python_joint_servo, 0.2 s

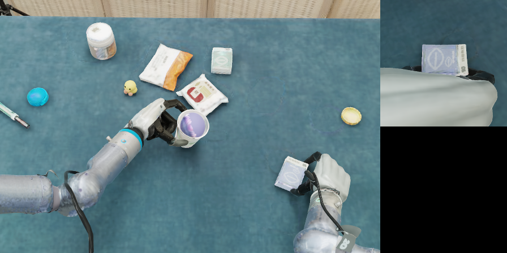R joints 21 -104 25 -98 -27 84 -36, 360 -258 18, 25 52 -82, 90 -43 0, 65, tips -14 92 119, -32 147 130, -32 79 86, -47 75 75, -63 69 70. L joints -49 -105 -26 -74 43 40 -1, 454 3 70, -5 -87 -49, 99 -9 5, 59, tips 3 88 121, 20 140 139, 27 73 101, 42 72 88, 56 65 74. Camera -4 1 858, 51 -1 -86, 1 -100 2
right.servo_j([0.367, -1.807, 0.442, -1.714, -0.471, 1.462, -0.627])
right.gripper.move(0.065)
right.move_thumb(-0.014, 0.092, 0.119)
right.move_index(-0.032, 0.147, 0.130)
right.move_middle(-0.032, 0.079, 0.086)
right.move_ring(-0.047, 0.075, 0.075)
right.move_little(-0.063, 0.069, 0.070)
left.servo_j([-0.853, -1.829, -0.456, -1.291, 0.750, 0.696, -0.022])
left.gripper.move(0.059)
left.move_thumb(0.003, 0.088, 0.121)
left.move_index(0.020, 0.140, 0.139)
left.move_middle(0.027, 0.073, 0.101)
left.move_ring(0.042, 0.072, 0.088)
left.move_little(0.056, 0.065, 0.074)

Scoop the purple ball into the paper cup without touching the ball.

right.servo_j([0.367, -1.807, 0.442, -1.714, -0.472, 1.462, -0.626])
right.gripper.move(0.057)
right.move_thumb(-0.015, 0.091, 0.120)
left.servo_j([-0.730, -1.928, -0.518, -1.137, 1.073, 0.614, -0.392])
left.gripper.move(0.056)
